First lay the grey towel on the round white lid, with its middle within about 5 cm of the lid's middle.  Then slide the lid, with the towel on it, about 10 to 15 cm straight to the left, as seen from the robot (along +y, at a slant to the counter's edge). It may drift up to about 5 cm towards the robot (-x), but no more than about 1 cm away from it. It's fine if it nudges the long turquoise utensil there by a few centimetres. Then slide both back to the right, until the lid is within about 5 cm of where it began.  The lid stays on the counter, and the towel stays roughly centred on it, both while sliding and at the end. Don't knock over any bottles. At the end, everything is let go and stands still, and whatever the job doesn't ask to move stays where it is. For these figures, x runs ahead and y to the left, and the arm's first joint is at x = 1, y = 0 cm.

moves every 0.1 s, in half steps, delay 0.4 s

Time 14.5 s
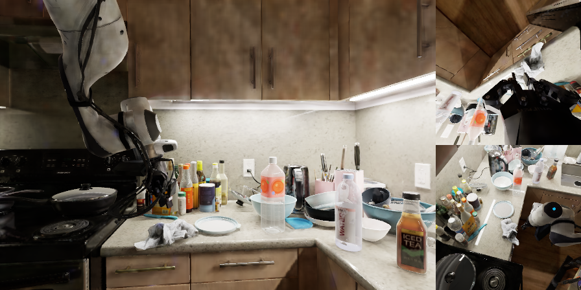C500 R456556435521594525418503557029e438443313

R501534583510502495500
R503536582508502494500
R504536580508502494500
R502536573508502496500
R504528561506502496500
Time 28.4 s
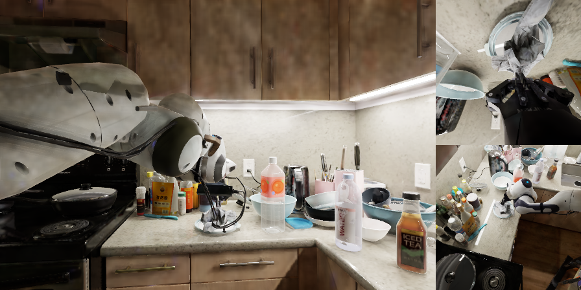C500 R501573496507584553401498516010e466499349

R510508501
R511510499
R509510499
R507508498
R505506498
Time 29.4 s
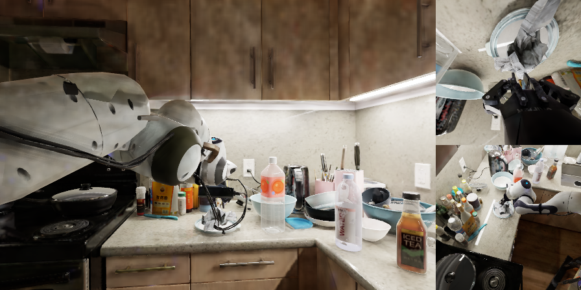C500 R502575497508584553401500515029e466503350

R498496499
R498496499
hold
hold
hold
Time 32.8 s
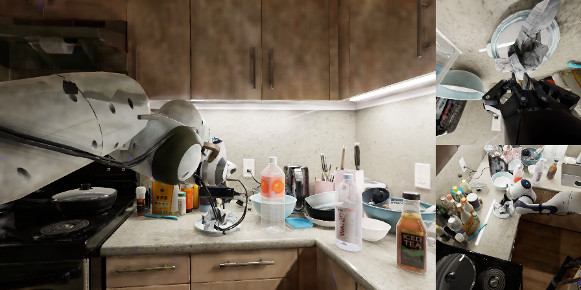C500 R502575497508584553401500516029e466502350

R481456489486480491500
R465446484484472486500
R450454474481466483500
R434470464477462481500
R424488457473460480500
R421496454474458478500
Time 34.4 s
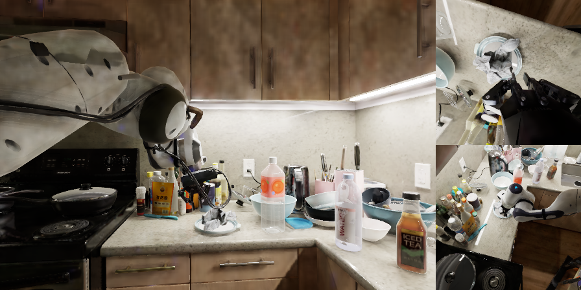C500 R477574481512596525408520466029e459486348

R500542523503492497500
R499532527505494498500
R500528532507494498500
R499526534507494498500
R501526534507494498500
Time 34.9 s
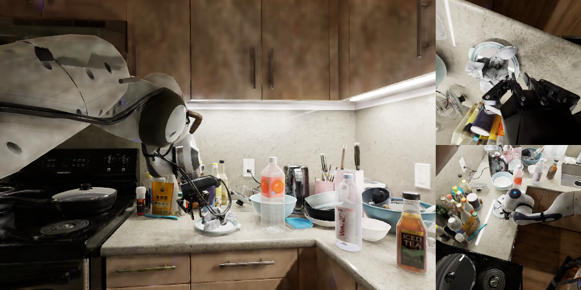C500 R478582478513597521410520462029e458487349

R501528534507494498500
R500526536509494499500
R500520536509494499500
R500514536509494499500
R500510536507494498500
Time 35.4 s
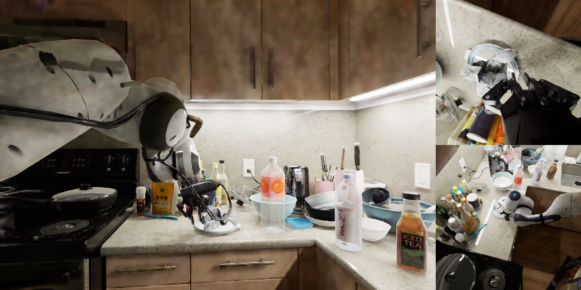C500 R478586478513597521410520462029e459489350

R500508536507494498500
R500508536507494498500
R500506532507496498500
R502502526506498500500
R504494518
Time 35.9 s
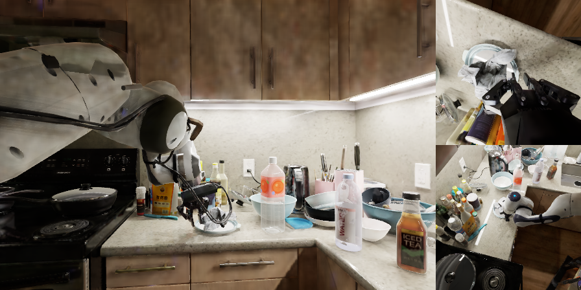C500 R478588478513597521410521461029e458491351

R507488511
R505488504
R500492500
R498498495
R496502494
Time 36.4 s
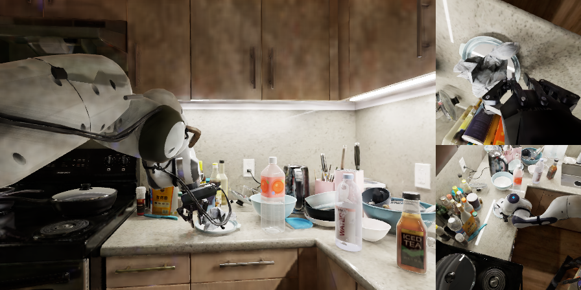C500 R478589482513596524411523460029e457494352

R496502492
R496502492
R498502493
R498502493
R498502493
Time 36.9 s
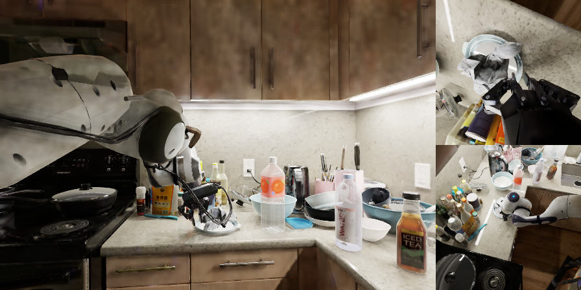C500 R478588483513596525411522461029e457494352

R500500494
R500500494
R499498496
R501498496
R501496496
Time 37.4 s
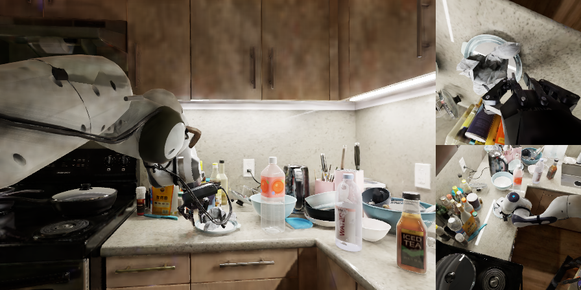C500 R478589483513596525411522461029e457494352

R501496496
R501496496
R501496498
R499496497
R499496497
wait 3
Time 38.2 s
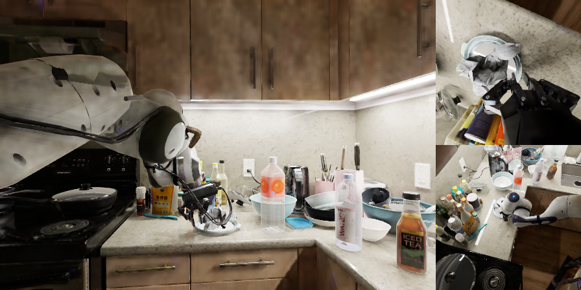C500 R478589482513596525411522461029e458494352

hold
hold
hold
R500506500
R502512501
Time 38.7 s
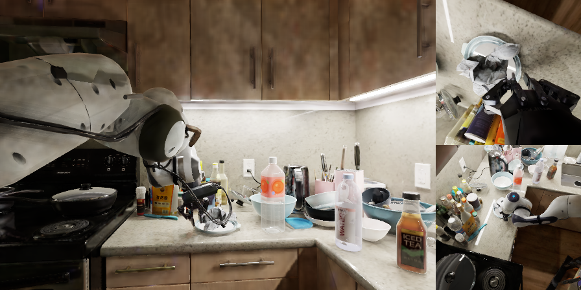C500 R478588482513596524411522460029e458494352

R502512501
R501512503
R501514504
R502516507
R502518507
R501518509
R501520511
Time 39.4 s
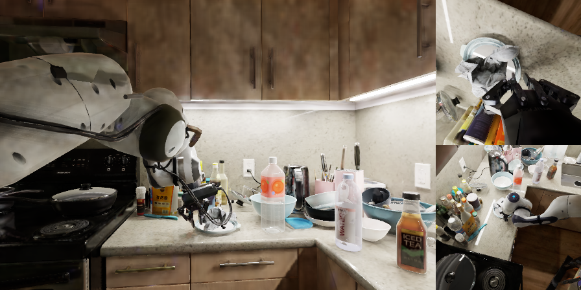C500 R478589481513596523411521460029e458494352

R500520513
R502520513
R501522515
R500524517
R500524517
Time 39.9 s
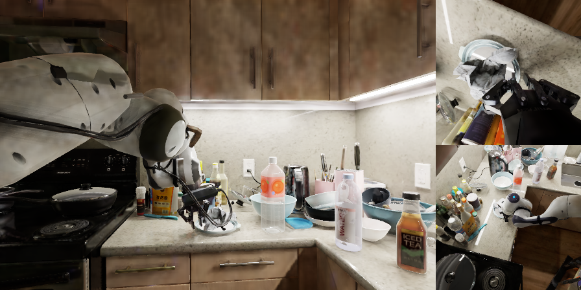C500 R478591480513597522411521460029e458494352

R500524519
R500524519506500500500
R499524521506500500500
R501524522506500500500
R501528522506500500500
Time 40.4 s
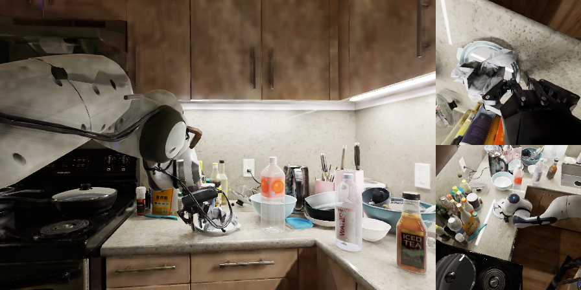C500 R478593479513597522411521460029e458494352

R500500500500500500500
hold
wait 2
R500496500
R500492500
R500492500500500500471
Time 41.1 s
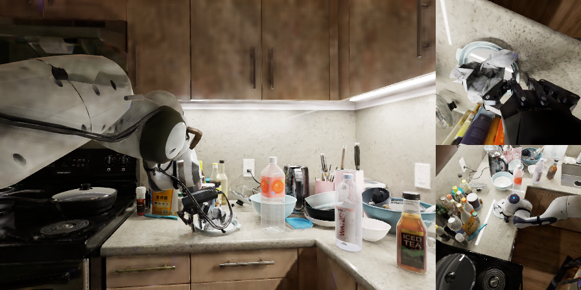C500 R478593479512597522411520460029e458494352

R500494500500500500471
R500498500500500500474
R500500500500500500484
R498502499500500500489
R498502499500500500490
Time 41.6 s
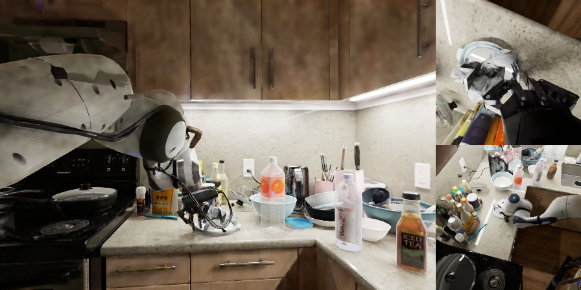C500 R478592479513597522411521460014e458494352

R500502500500500500490
hold
hold
hold
hold
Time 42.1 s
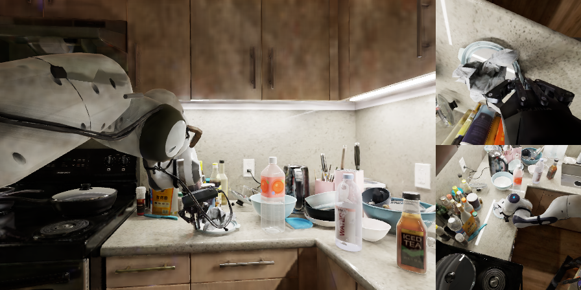C500 R477592479512597522411520460011e457494352

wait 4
R473502505
R445502511
R418502516
R398502520
R414502515
R423504514
R439504511
R445504511
R456504510
R461504510
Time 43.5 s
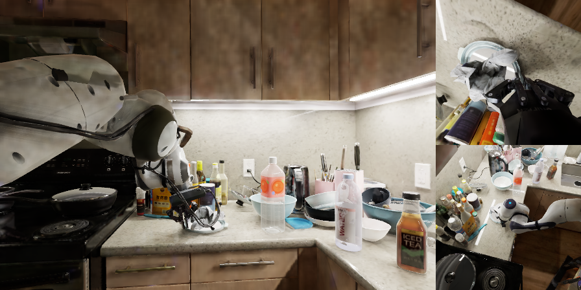C500 R462592482511597522411520458011e452494353

R469504510
R473504512
R477504511
R479504512
R478504514
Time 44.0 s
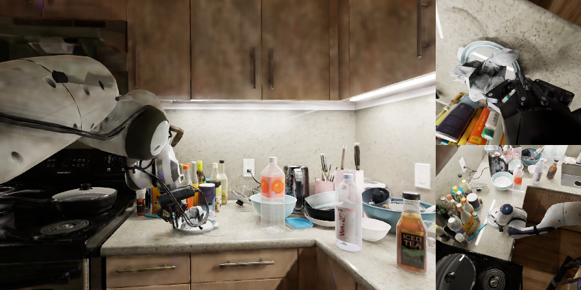C500 R454592483511597522411519458010e449493354

R480504514
R482504515
R487504514
R493504514
R497504514
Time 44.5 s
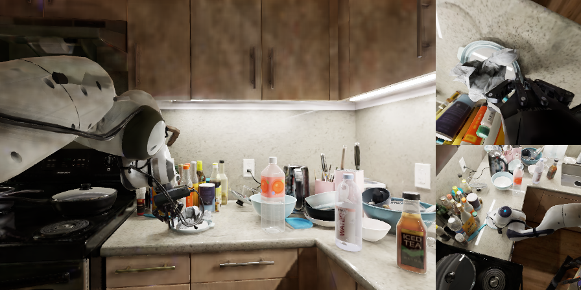C500 R450592483511597521411519458010e447493355

R499504515
R499504515
R499504515
R502504513
R502504511
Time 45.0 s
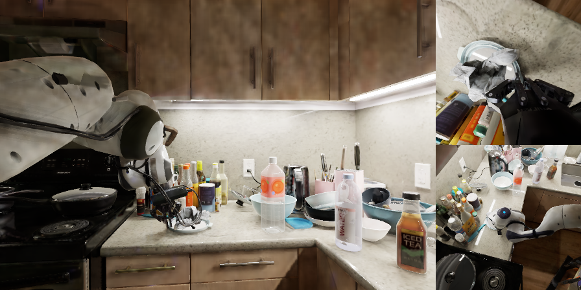C500 R448592483511597521411519458010e446494355

R504504508
R505504504
R504504499
R503504499
R501504496
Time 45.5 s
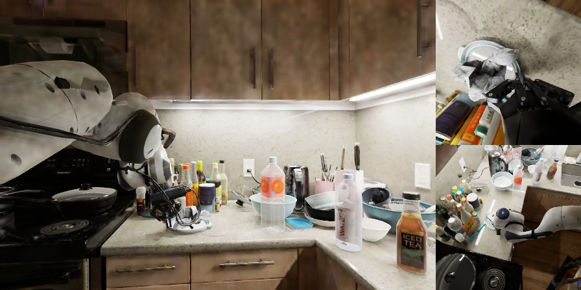C500 R448592485512597522410520460010e445496356

R501504496
R529504491
R556504485
R583504480
R600504475
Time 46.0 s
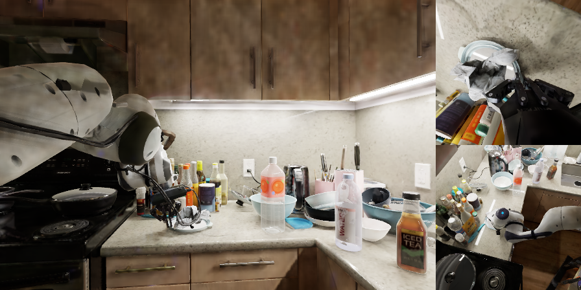C500 R448592485513597522411521460010e446496356

R584504476
R574504475499494502491
R560504474499492502491
R552504473499492504491
R541504474499494504491
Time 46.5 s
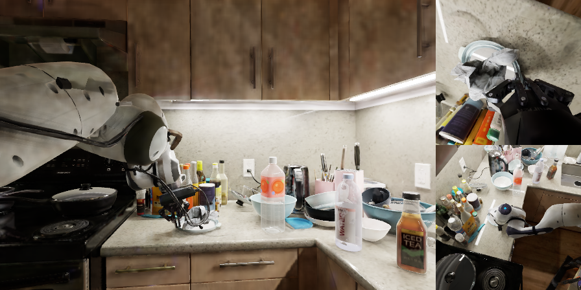C500 R461592484514597522410522463010e449496355

R534504474499494504491
R526504475498494506491
R519504475496494505491
R517504476496494505491
R512504477498494506491
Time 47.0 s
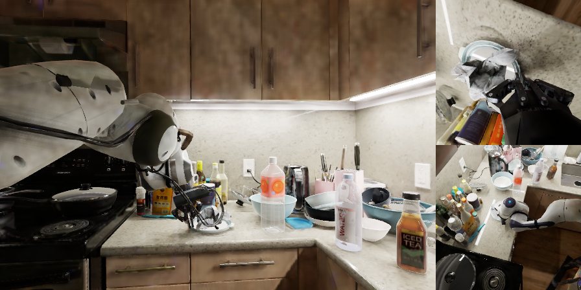C500 R473592483515596522410523463010e454496354

R512504477498494506491
R514504477498494506491
R512504477498494506491
R505504479498494506491
R498504480498494506491
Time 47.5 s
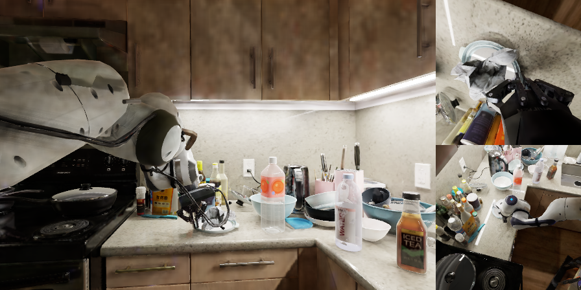C500 R477592482516596522410523462010e456496353

R494504481497494508491
R492504480497494508491
R492504480497494508491
R492504480497494508491
R492504480497494508491
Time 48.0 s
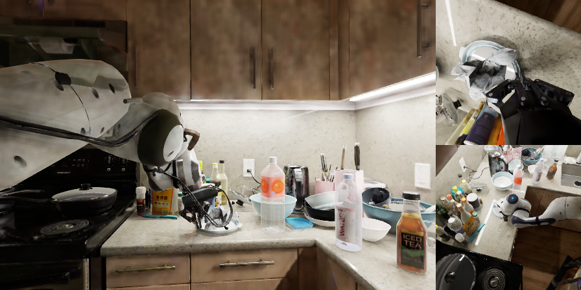C500 R480592481516596522410524462010e457496353

R492504480497494508491
R492504480497494508520
R492504480497494508520
R491504482497494508519
R490498486500494506510
R487496489500496506500
R485496488
R486496491
R487496494
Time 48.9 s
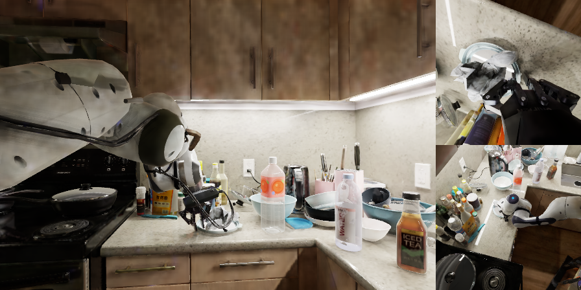C500 R480593481515596522411523461029e457496352

R489496494
R491496495
R492496497
R494470498
R496442499
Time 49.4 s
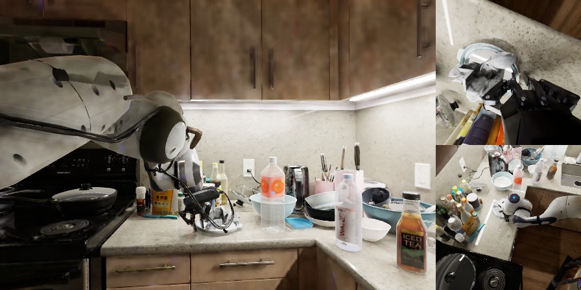C500 R480593479513597522411521460029e458495352

R493400491
R493364483
R478354452498500499506
R464360422496500499506
R459388405495500496532
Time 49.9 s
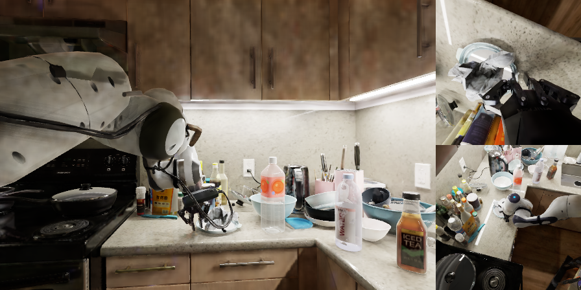C500 R478587479512597523411520460029e458488349

R461416404495502496527
R468438415497504497524
R475452432499506497514
R485462452503506499500
R488464466505506498526
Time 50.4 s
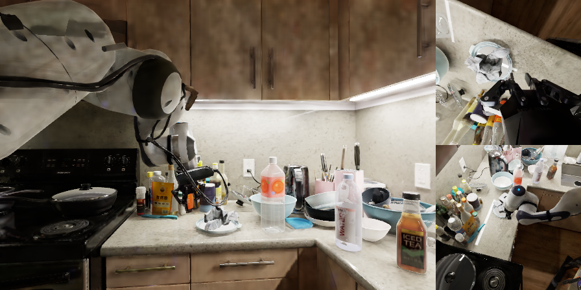C500 R471567469511597522412519458053e456472341

R491464478505506498526
R493464485505506498524
R493462491504506499514
R493464495506506500500
R494464498506506500500
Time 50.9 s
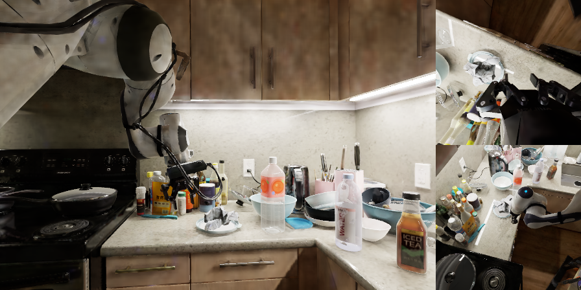C500 R467564460512597520412519457074e454462335

R496464499507506498500
R497466503507504498500
R497468508507504498500
R501470511506504500500
R501472515506506500500
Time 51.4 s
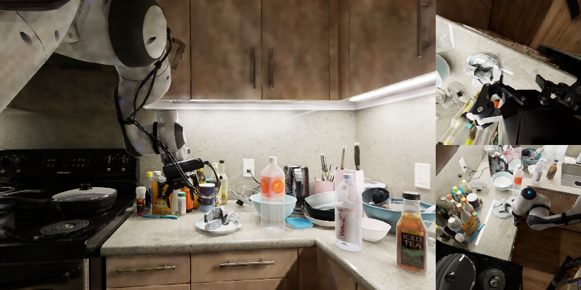C500 R465562456512597519411519457088e453458332

R503474516506506500500
R504474518507504498500
R503476516506504500500
R502482513
R503490510
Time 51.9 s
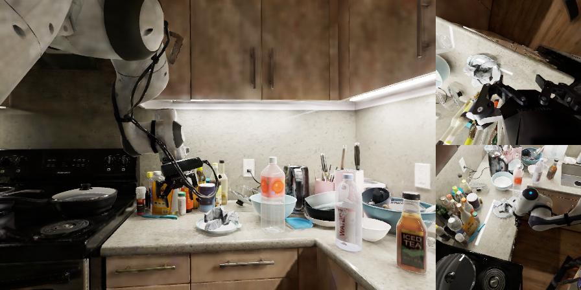C500 R465561455512597520411519458088e452457330

R502498507
R502502507
R501504504
R501504504
R501504504
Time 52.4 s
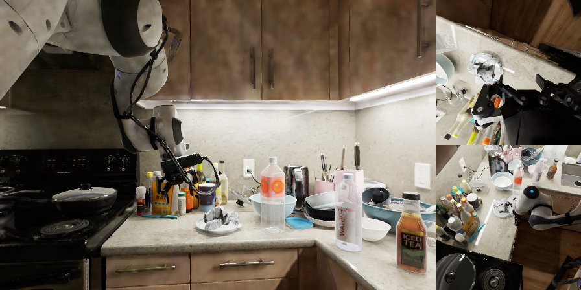C500 R465558456512597522411520460088e452456329

R501504504
R501504504
R501506504
R501504503
R499504502
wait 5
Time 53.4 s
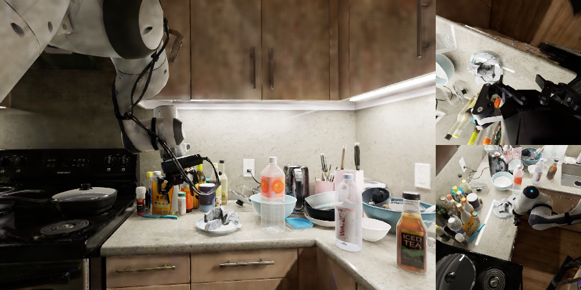C500 R465558457512597522410520460088e452457330

hold
hold
hold
hold
hold
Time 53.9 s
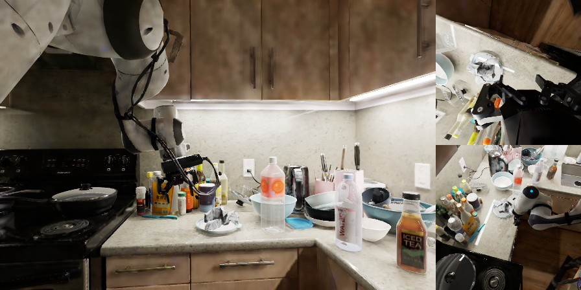C500 R465558457512597522410520460088e452457330

hold
hold
hold
hold
hold
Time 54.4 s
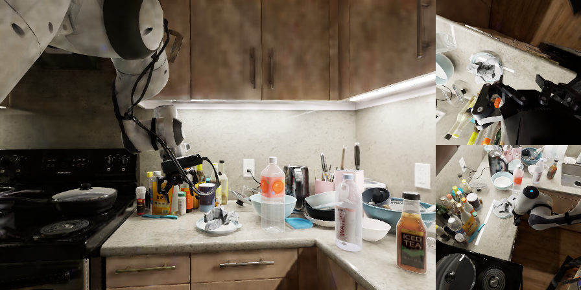C500 R465558457512597522410520460088e452457330

done
